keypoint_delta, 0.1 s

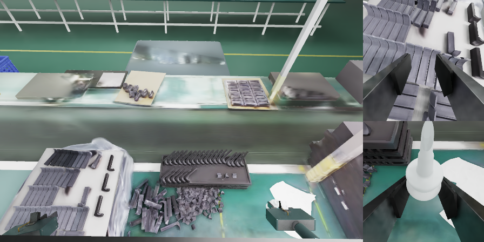R 446 869 240, 0 75 67, 100 -1 0, 38. L -551 824 179, -8 76 64, 98 -7 21, 34. Base. Camera 1003, 1 75 66, 100 -1 0

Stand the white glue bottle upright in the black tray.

R500488500504500500495501500 L500500500496501499504500501 B500500500
